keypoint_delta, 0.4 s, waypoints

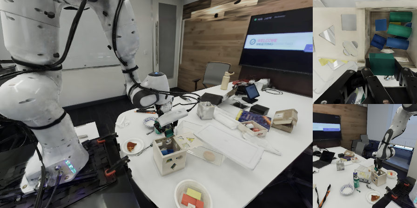R 69 455 557, 21 97 8, -91 22 -35, 40. Camera 649, 0 44 90, 100 0 0

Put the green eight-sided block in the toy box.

R506544498464508489536491516
